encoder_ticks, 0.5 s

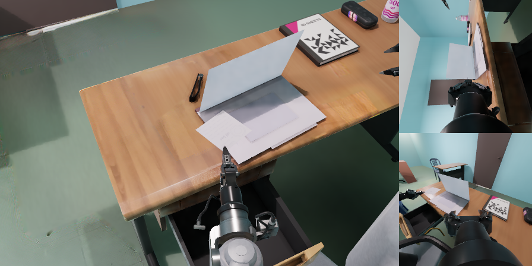R joints -132 51 110 122 49 -33 -51, 303 -456 195, 76 29 -58, 37 -93 3, 88. L joints 55 -42 22 -117 54 13 -8, 452 -7 84, 76 -65 -5, -4 3 -100, 1. Camera 104 418 846, 44 -43 -79, -69 -72 0
549,2634,3302,3435,2611,1671,1465,88,2669,1573,2295,719,2662,2194,1955,1

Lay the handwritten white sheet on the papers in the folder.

549,2634,3302,3435,2611,1671,1465,88,2614,1490,2344,713,2711,2219,2072,0
